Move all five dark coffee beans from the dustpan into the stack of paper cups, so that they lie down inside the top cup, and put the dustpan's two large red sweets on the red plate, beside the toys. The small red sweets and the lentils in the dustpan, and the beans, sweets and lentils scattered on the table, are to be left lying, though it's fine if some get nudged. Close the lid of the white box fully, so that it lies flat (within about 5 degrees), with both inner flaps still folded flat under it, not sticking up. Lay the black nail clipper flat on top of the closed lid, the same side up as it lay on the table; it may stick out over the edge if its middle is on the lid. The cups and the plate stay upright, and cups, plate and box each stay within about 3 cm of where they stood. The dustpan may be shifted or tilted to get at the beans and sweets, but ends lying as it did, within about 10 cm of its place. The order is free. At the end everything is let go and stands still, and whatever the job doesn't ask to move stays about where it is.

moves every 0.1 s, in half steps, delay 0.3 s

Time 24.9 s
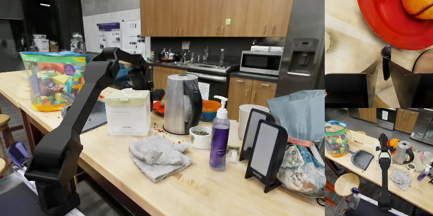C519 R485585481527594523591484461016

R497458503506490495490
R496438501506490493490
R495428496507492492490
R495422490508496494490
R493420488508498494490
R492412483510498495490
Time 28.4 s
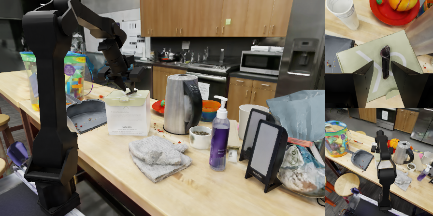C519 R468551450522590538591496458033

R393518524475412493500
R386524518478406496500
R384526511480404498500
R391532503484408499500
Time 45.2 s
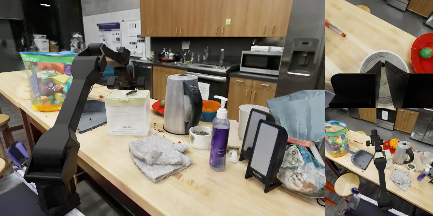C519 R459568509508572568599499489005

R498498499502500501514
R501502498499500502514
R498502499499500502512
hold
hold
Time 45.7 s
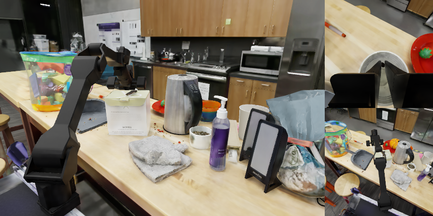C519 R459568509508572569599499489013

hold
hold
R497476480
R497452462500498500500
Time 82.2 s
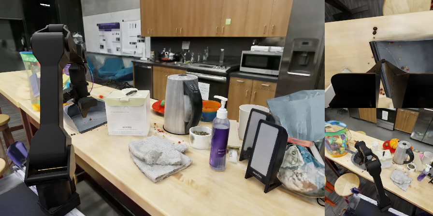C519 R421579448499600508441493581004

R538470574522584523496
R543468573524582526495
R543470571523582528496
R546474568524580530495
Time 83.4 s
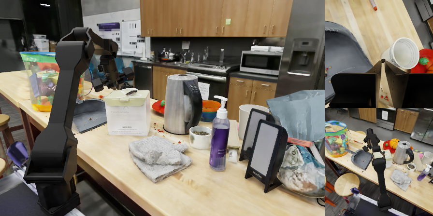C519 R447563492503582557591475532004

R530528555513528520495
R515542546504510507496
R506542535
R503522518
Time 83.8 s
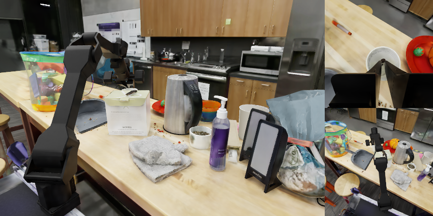C519 R458562504508573568600498491004

R500508506
hold
hold
hold
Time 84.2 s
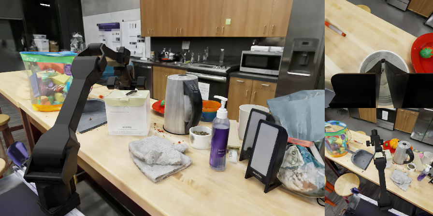C519 R459568509508573568599499490004

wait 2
R500498500502500501514
R500500500500500500513
R500500500500500500512
hold
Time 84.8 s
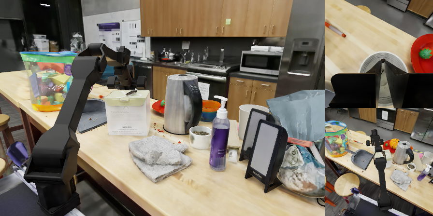C519 R459568509508572569599499490005

hold
hold
hold
R499478483
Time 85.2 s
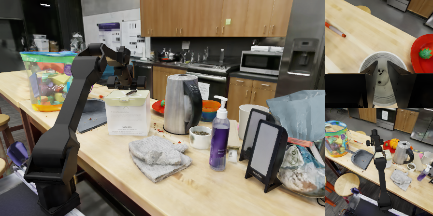C519 R459568509508572569599499490017

R497458468
R476462453494496500500
R455472447485492500500
R422502441473486498500
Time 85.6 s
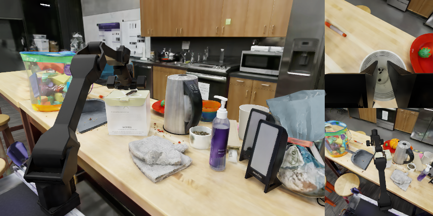C519 R459566507508572569599499490017

R397522438466480496500
R393536431460476494500
R397542425459476492500
R409554421457476491500
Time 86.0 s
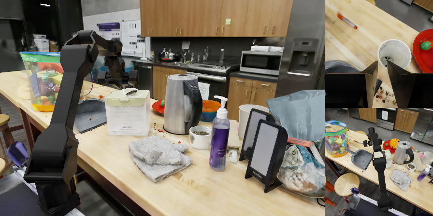C519 R445563494503582557600498499017

R414558418457476489500
R429564423459480490500
R440566430461482490500
R468560459471488491500
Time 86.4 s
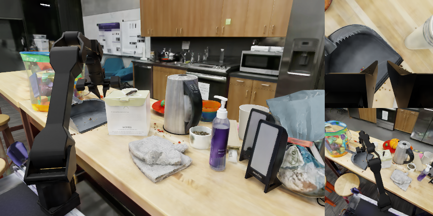C519 R427571480500594534599494515017

R489554482479496494500
R499528498490500497500
R500508500
hold
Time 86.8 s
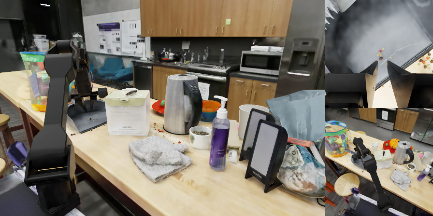C519 R417584469504599510596493527017

hold
hold
hold
R501514498
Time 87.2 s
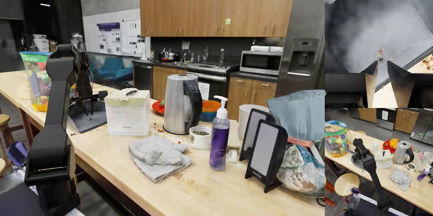C519 R417586468504600509596494527017

R499526496
R501530496
R501524498
R500512500
R500508500
R500504500500498500482
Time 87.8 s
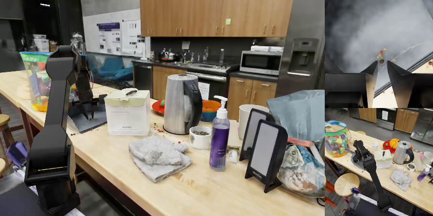C519 R417591468504600508596494527017

R500502500500498500482
R501504498500500500494
R502502499500500500495
R500504500498500499495
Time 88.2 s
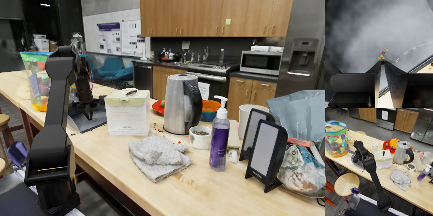C519 R417591468504600509596494527005

hold
R502490499
R501480498
R501470498
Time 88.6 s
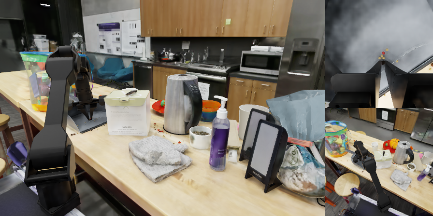C519 R417591468504600509596494528005

R498460499
R499472502
R498488501
hold
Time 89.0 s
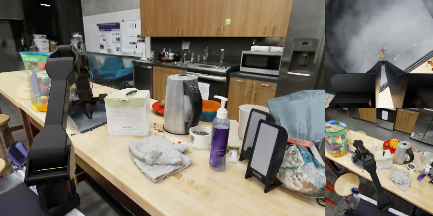C519 R417587467504600508596494527004

hold
hold
R503470505510502503495
R506444508517502505495
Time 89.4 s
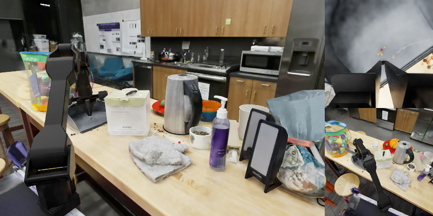C519 R417586468504600508596494527004

R532430539531510507495
R555430567539518510495
R575436583543522511495
R583442585543522511495
R594448582543524509495
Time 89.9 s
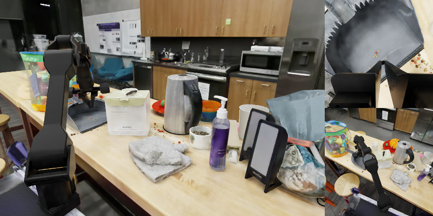C519 R421575473502597523597493522004

R600456578541524508495
R605466569540522506495
R606470563538522505495
R577500556527516502495
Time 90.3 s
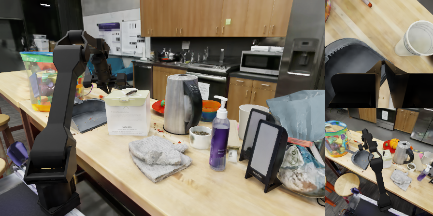C519 R439564490502586550600495504004

R549524554516508503495
R517538547506502500495
R508542536
R501520519
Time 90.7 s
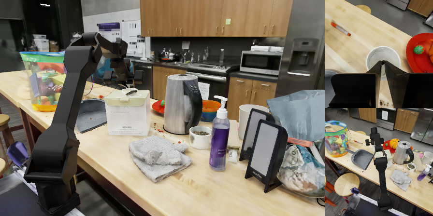C519 R458561503508573568599499490004

R498506506
hold
hold
hold
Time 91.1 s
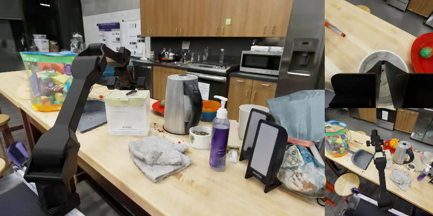C519 R459568509508573568599499489004

hold
R500498500500500500514
R499498502500500500511
R502498501500500500509
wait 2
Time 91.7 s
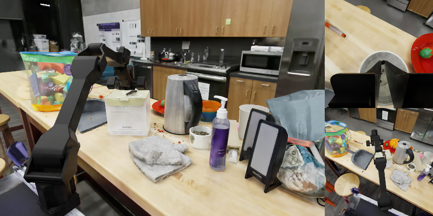C519 R459568509508572569599499489012

hold
hold
R498478485
R497458468
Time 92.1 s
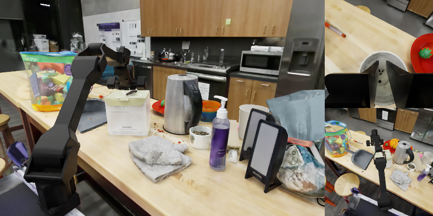C519 R459568509508572569599499489013

R494440444493500502536
R494434429487500502536
R494450436483500501521
R496466451485500502500
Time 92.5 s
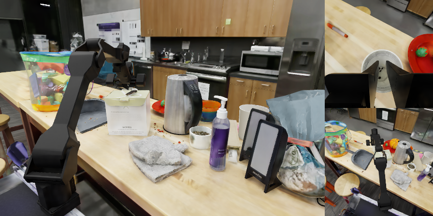C519 R459563504508573568599499489021

R499484475491500502500
R498494491
hold
hold
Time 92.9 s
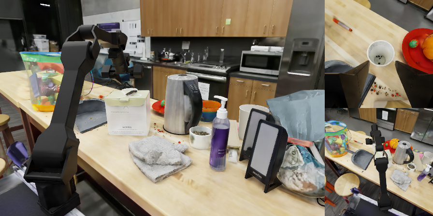C519 R458553493507579561599499489049

hold
hold
hold
hold
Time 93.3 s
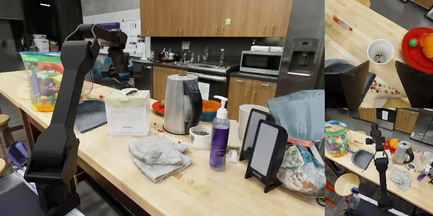C519 R458553493507580560599499489049

hold
hold
hold
hold
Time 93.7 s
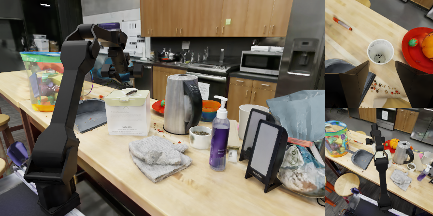C519 R458553493507580560599499489049

hold
hold
hold
hold
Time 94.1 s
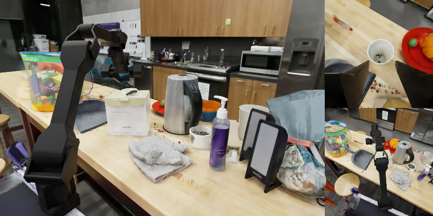C519 R458553493507580560599499490049

done
